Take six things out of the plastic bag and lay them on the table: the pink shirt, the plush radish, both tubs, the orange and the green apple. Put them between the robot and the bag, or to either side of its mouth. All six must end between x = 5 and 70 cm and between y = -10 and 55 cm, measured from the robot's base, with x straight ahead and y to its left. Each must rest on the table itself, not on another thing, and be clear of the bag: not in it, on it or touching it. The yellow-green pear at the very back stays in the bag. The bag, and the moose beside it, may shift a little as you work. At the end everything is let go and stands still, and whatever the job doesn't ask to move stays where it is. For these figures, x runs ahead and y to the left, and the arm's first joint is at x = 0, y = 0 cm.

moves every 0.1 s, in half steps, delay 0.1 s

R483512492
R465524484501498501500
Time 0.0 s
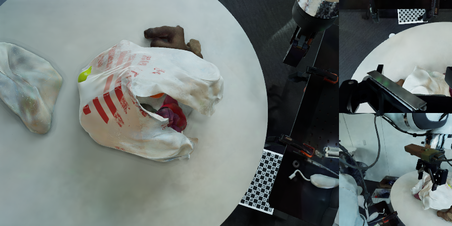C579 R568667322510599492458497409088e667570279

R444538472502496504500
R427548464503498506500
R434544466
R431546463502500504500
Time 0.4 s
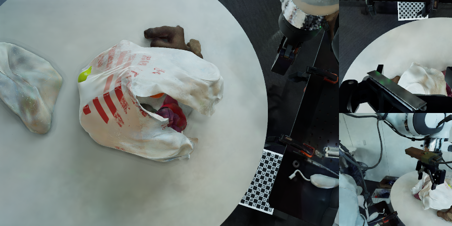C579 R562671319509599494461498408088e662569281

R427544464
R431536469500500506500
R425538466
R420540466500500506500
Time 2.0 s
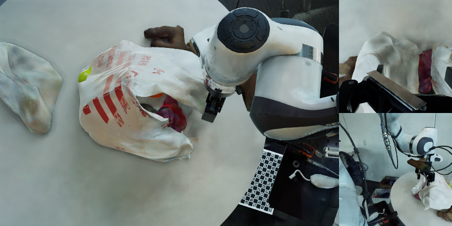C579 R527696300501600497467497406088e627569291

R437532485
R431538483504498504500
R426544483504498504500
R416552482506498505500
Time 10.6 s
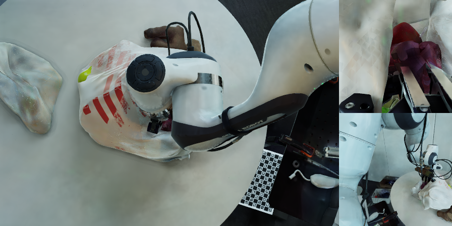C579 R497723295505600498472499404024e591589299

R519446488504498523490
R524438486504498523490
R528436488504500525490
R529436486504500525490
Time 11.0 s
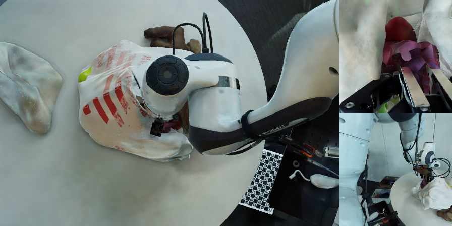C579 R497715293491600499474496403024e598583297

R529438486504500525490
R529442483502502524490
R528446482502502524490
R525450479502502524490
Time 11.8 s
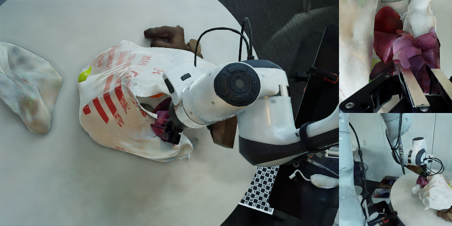C579 R500702286466594500477492403024e614574292

R520462437500502508490
R516470427
R513476422499502504490
R511488423
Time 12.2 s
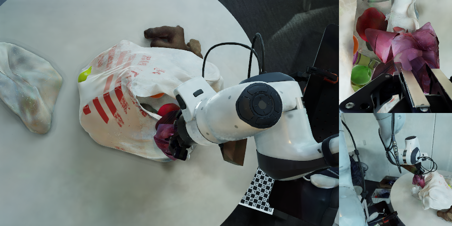C579 R502699277463593499477490403024e617572289

R511494426499504501490
R509498429
R506498429497504500490
R505500430
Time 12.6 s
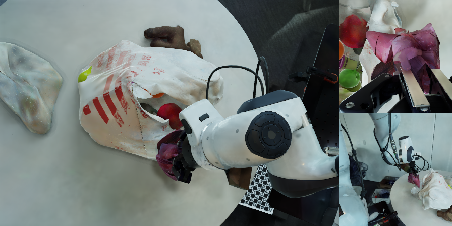C579 R504698265462592498477488404024e618572287

R502504431
R498510435499502501490
R493516437
R488524445497504500490
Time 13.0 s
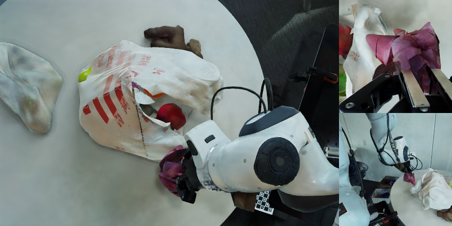C579 R507698255462592496476486404024e618572285

R483528448
R476528458499508499490
R475528466499512499490
R472528471500516497490
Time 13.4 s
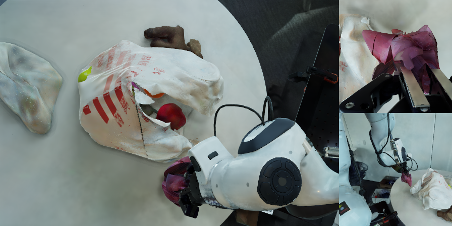C579 R508701248462592496474485405024e616573284

R474528473500516497490
R474532475503518497490
R475534477504518496490
R474538478504520496490
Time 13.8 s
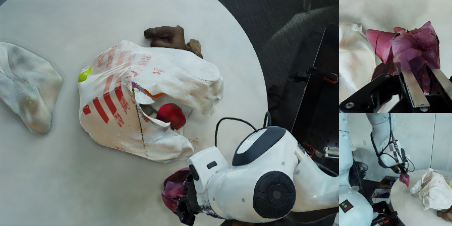C579 R507705243463593497466483407024e611575282

R472542480503520494490
R471546481503522494490
R471552481505522494490
R470556480505524494490
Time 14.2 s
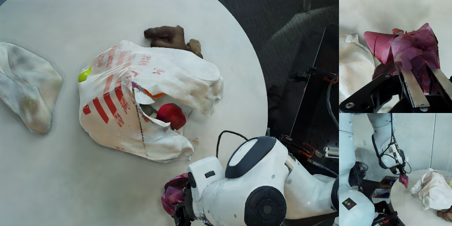C579 R507710240466594498458483411024e608577280

R469560477505524494490
R468564476505526494490
R467568477505528494490
R467574474505530494490
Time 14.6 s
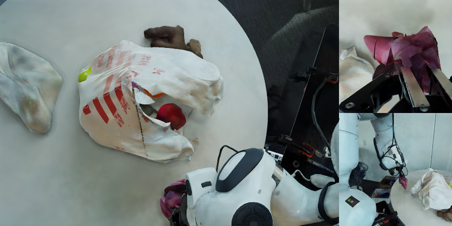C579 R506717236469595502447484417024e602581276

R465578473504530493490
R469582471504532493490
R474584473504534493490
R477564481504526496490
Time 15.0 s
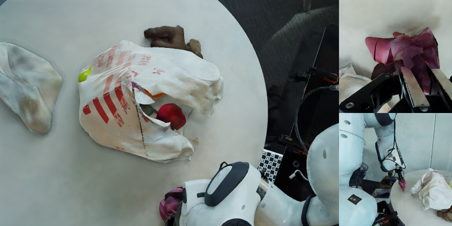C579 R505727232474596505435486425024e595587272

R484558485506518497490
R490552490504510498490
R496550493506508500490
R496546493504506501490
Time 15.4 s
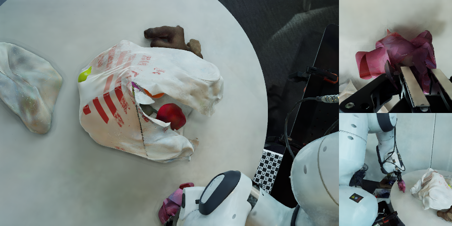C579 R505735229476597507429488431024e591592268

R496542493
R493536493
R491532497
R491530497
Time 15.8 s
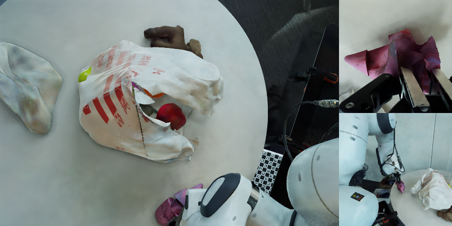C579 R507739228477597507428488432024e590594266

R493530499
R493528499
R492524500
R489520500
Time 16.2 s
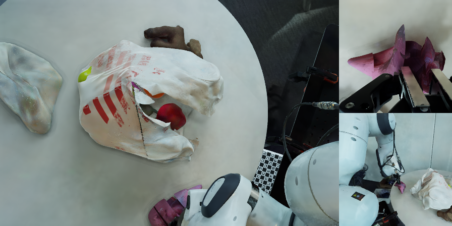C579 R508742228477597507428488432024e589595265

R489516500
R487514502504500504538
R486512501504500504538
R486512501504500504538
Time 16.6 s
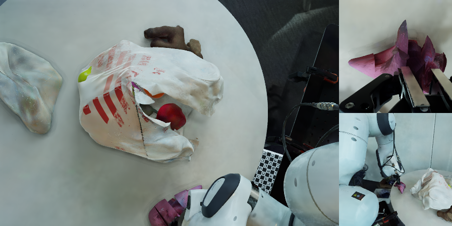C579 R508742228477597507428488432028e589596264

R487512499503500503529
R489510498501500501520
R491506497501500501510
R494502500
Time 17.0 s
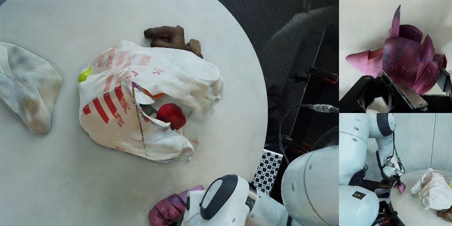C579 R507744228476597509428488432062e588597263

hold
hold
R503496500
R503496500
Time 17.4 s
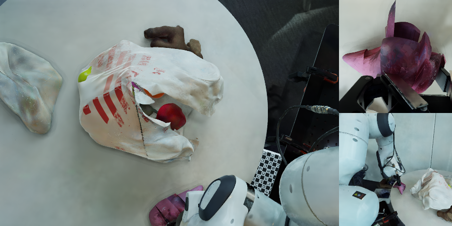C579 R507744228476597509428488432062e588598263

R504496501
R504496501
R504496501
R504496501
R503498503
R503498503
R503498503
R503498503
R503498503
R503498503
R503498503
R503498503
R503498503
R503498503
R501498501
R501498501
R506474500501500499526
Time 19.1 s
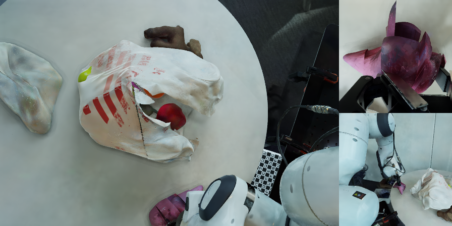C579 R507744228476597509428488432062e588597263

R508452500501500499526
R513426504501500499524
R517408508500498497513
R521404522
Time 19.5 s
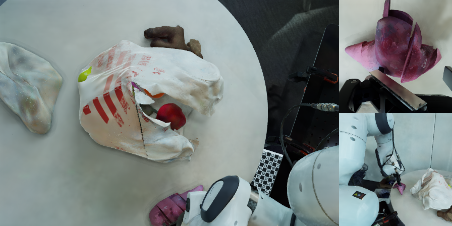C579 R506738228474596510428487432086e591593264

R520406537497494497500
R519420550497490497500
R515436557494488497500
R513452559494486497500
